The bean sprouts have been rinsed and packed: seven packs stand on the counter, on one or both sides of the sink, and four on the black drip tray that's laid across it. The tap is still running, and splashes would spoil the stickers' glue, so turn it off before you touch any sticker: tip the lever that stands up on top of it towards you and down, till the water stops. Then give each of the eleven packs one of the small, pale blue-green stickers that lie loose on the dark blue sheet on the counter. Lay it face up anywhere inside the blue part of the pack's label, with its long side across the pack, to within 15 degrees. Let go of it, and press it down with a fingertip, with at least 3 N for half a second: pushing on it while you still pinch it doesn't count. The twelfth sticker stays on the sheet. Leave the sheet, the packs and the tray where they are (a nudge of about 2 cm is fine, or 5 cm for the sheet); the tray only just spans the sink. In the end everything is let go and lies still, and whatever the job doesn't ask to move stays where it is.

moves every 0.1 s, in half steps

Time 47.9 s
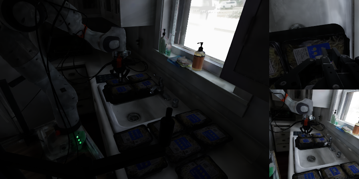C532 R476621470500600497403500475016e400510391

R523492401504494500490
R525494399504494498490
R525496399502494498490
R525498399502494496490
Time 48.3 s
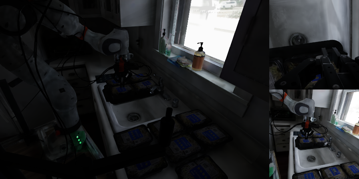C532 R480621456499600498404499474016e395511385

R525500399502494496490
R525502401502494496490
R525502401502494496490
R527504402502492498490
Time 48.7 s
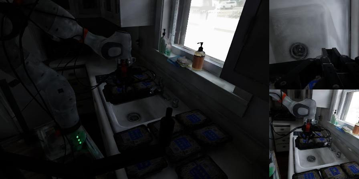C532 R484622442499600498404499473016e391513382

R527504404502492498490
R527508404504494498490
R527510404502494496490
R527510404502494496490
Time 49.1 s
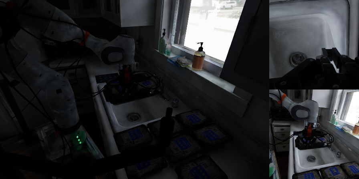C532 R488624426498600498404498471016e389514380

R528512406502494496490
R530514408504492494490
R532516410504492494490
R534520410504494494490
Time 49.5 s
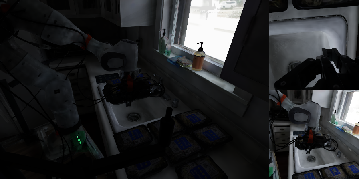C532 R492626412498600498405498469016e388514380

R534522410502494494490
R536526412502494494490
R538530410502494494490
R538534410502494496490
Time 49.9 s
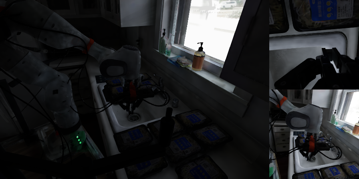C532 R495629400499600499405499468016e389514380

R538534412500494496490
R533526434500494496490
R532522442500494496490
R534518448498494496490
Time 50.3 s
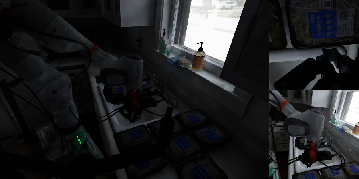C532 R497634390499600500406499467016e393512380

R534518448498494496490
R531516452498494496490
R529510462
R526510466
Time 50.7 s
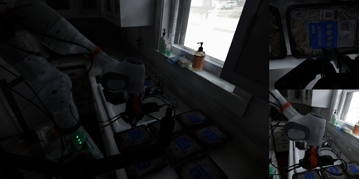C532 R499637385499600500406499465016e397511381

R526510470
R524510472
R524512472
R524512472
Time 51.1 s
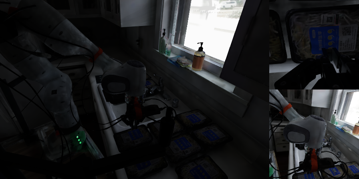C532 R499639383499600500406499465016e399511381

R524512472
R522508473
R520502477
R519498481
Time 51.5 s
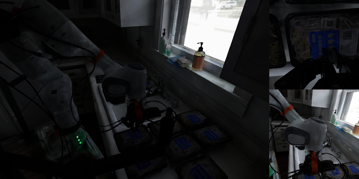C532 R500641382499600500406499465016e402510382

R519496483
R519496485
R519496485
R515496485
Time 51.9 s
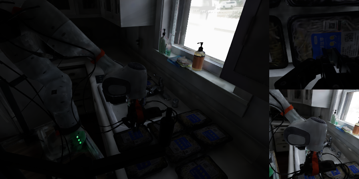C532 R501641381500600500407500464016e402510382

R509498489
R504500494
hold
hold
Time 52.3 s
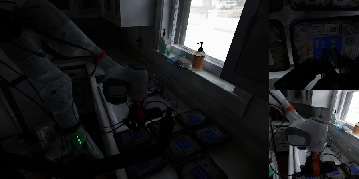C532 R502640379501600499407500464016e403510382

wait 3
R498506502
R496512504
R496520504
R494526504
R492526505
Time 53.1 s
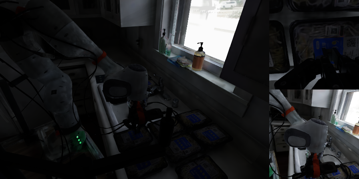C532 R503642379501600499407500464016e404510383

R492524505
R491518507
R491514507
R493510508
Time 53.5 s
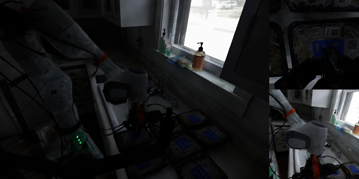C532 R503644379501600498407500464016e407510383

R493508510
R493506510502500500514
R493506510504500500511
R493498510502500500511
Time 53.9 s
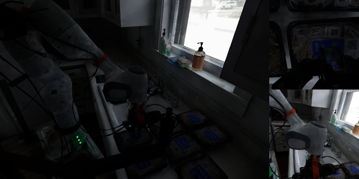C532 R502645379500600499407500464026e407510383

R495488508
R497482508
R498478506
R496480506502500500473
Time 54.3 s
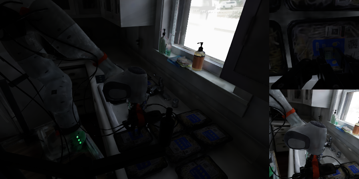C532 R503644379501600499407501464025e406510383

R494484506502500500473
R492492505502500502477
R492500503502500502488
R490506503
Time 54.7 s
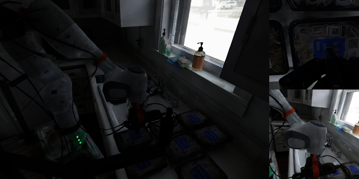C532 R503644379501600499407501464000e406510383

R492510503
R494512504
R498514504
R500514504
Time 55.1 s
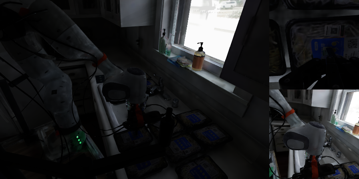C532 R502645379501600500407501464000e406510383

R500516504
R500518504
R500522504
R498522504
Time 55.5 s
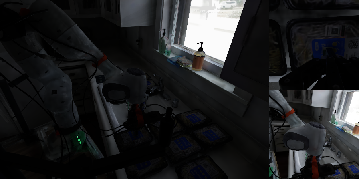C532 R502646379502600500407502464000e406510383

R498524504
R496524504
R496524504
R494524504
R494524504
R494524504
R494524504
R494524504
R494524504
R495504508
R497484512500500500500
R492474532
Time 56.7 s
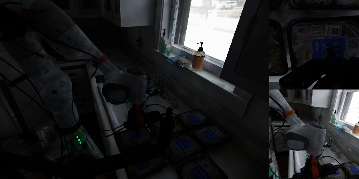C532 R503645380502600500407502463000e406510383

R487464549500498500500
R477456571
R470452586500498502500
R466450592
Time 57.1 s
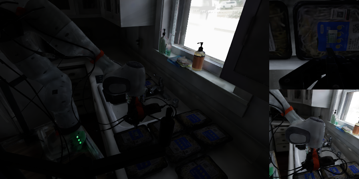C532 R502642387503600500408502460000e402510382

R463452596500500502514
R463454596502502500507
R461456596502502502500
R461460596
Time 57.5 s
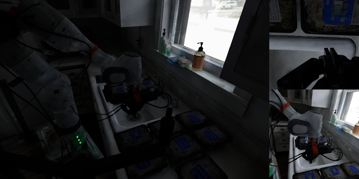C532 R499636402503600499410502457007e396512380

R461462598502502502505
R461464596502502502505
R459466595502502502508
R459466595502504504505
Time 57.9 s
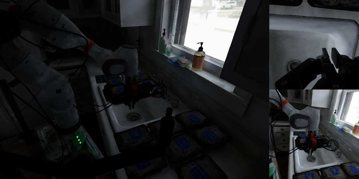C532 R495632416504600500411503455016e393513379

R459468595500504504500
R461468596500504504505
R465468596500502504505
R467466596
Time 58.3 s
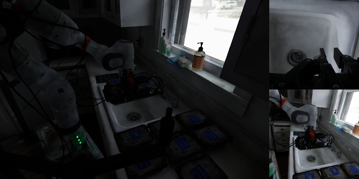C532 R490629430504600500412504453022e393513378

R469466596500502504505
R469470596498502504505
R469472596498502506500
R471478598498504506504
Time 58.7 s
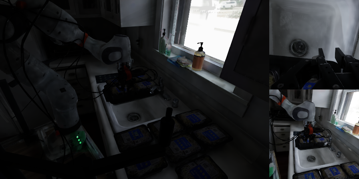C532 R487625444505600501413505451028e395512379

R471480600497504508500
R473482600495502508500
R471486602495502508505
R471488604495502508505
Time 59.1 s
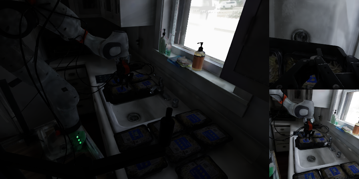C532 R483623458505600502414505449035e399511382

R471490604495502508500
R471490604495502508500
R471492606495504508500
R469494606495504508500
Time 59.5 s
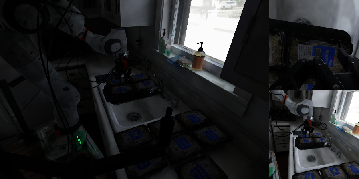C532 R480622472505600502415505448037e404509388

R469498606495502508500
R467500608495502508500
R467502606495502508500
R467504608497502508500
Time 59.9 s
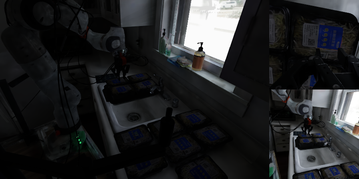C532 R477622486505600501416504446037e410509396

R467506610497502508500
R467508610497502508500
R467512610497502508500
R466514612498502506500
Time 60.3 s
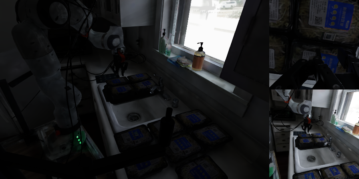C532 R473623499504600501417504444037e415509405

R467516610498502506500
R469520610498502506500
R471524610496502506500
R473526608
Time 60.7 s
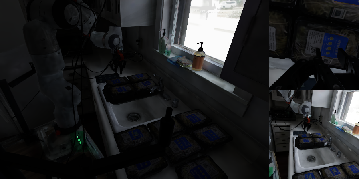C532 R469626512502600502418503443037e420511413

R473530608496502502500
R473532606496500502500
R473532604
R473536604
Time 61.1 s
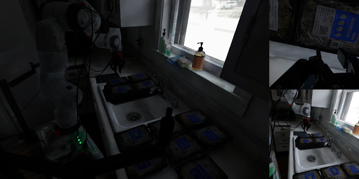C532 R465630527502600501419502441037e426515424

R475540605496500502500
R475542605
R473546602
R473550602496500502500
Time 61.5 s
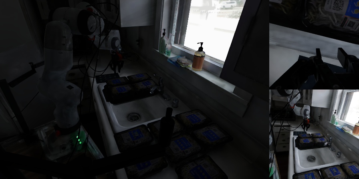C532 R463636539502600501420502440037e429520434

R473550598
R473556596496500504500
R474558592
R474560590496502504500
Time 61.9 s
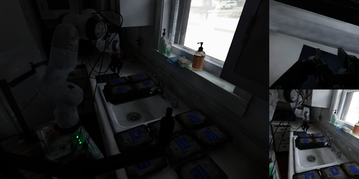C532 R459645552502600501422502438037e433529445

R476562583496502502500
R477560573
R480554563496502502500
R484544553
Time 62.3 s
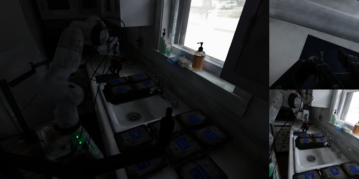C532 R457653561501600501423502436037e435537454

R487534545
R490522533
R490518525
R491516517496504502500
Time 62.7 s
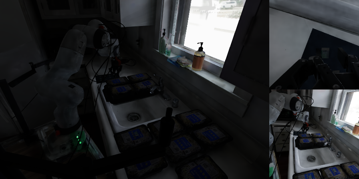C532 R456658566501600502423502436037e436542457

R489516515496504502500
R489518513496504500500
R489518513
R489520515
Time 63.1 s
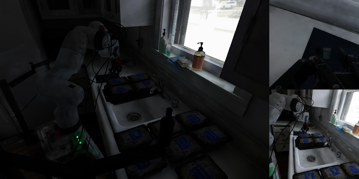C532 R456660566501600501424502435037e436544459

R489516513
R491510511
R491506511
R493502510
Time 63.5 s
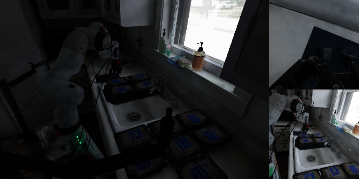C532 R456661567501600501424501435037e436545460

R493502510
R494502506
R494502502
R496500500
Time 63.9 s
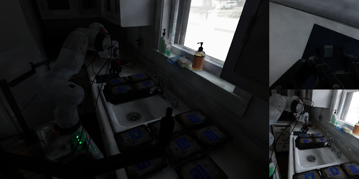C532 R455662568501600501422501437037e436546461

hold
hold
hold
hold
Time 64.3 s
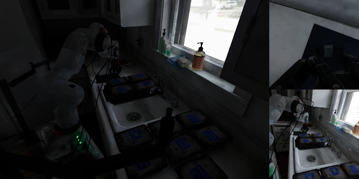C532 R455662568501600500422501437037e436547461

hold
R498508500
R500516504
R500520504
R502520504
R502516506
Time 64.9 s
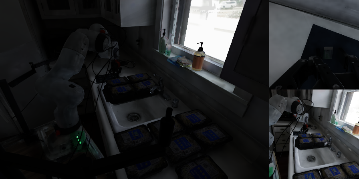C532 R455664568501600499422500437037e436548462

R502512506
R502510506502502502500
R502508506
R502510506
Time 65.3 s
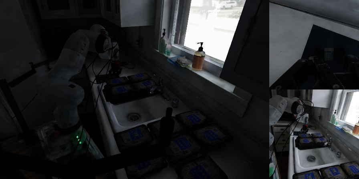C532 R455665568501600499422500437037e436549462

R500512504
R500516502500500502500
R498518500
R498520500
R498520500
R498520500
R498520500
R498520500500500502463
R498518500500500502463
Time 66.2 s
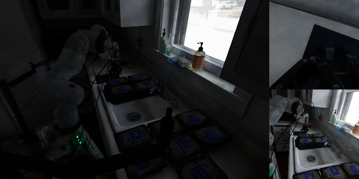C532 R455665569501600499422500437027e436549462

R498520498500500502467
R496522496500500502478
R496522494500500502484
R496520494500500502484
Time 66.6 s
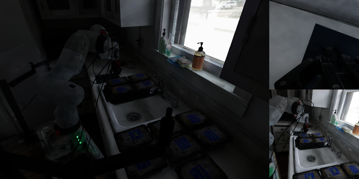C532 R455665569501600499422500437016e437549462

R496520494500500502484
R496520494
R496520494
R496520494
R496506494
R498490494
R501470488
R505450480500502502490
R512426467
R519408453502504500490
R527392426
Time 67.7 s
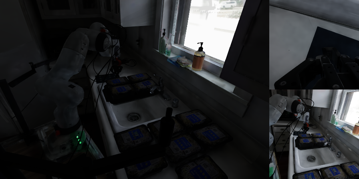C532 R458658568501600499421501439016e437545459

R531386402500506502490
R534388378
R537392366500504504490
R531408368
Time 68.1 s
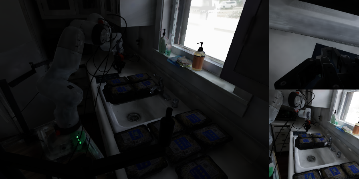C532 R466644556502600499419501442016e437534449

R527424374
R518438383502500504490
R518446387
R518450389502500504490
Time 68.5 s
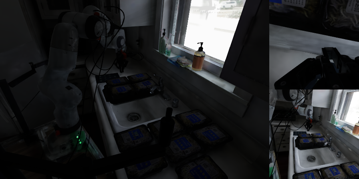C532 R472636544502600498418501443016e436525439

R521450393504502504490
R523452393
R525454391
R525456393504500504490
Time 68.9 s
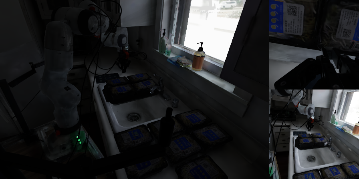C532 R479630530502600498417500445016e433519430

R525458391
R525460391504502502490
R525462393
R525464393
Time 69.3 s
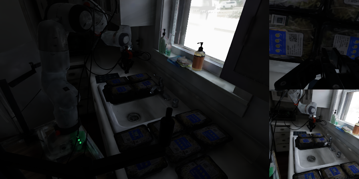C532 R485626517502600497416500446016e430515422

R525466393506502504490
R525468395506502504490
R525470395506502504490
R525472395506502502490
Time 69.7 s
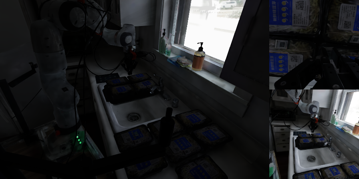C532 R492622504502600497415500448016e426512415

R523474397506502502490
R521476397506500502490
R521476397508500503490
R521478401508500505490
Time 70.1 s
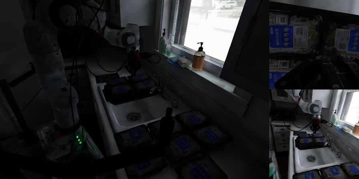C532 R499620491502600496414500449016e423511410

R521480401508502505490
R523482401508502503490
R522484405508502503490
R520484405508500503490
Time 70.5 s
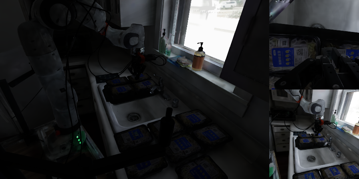C532 R505619477501600496413499451016e421510405

R523486403508500503490
R522488405508500503490
R522490405508500503490
R522490405508500501490
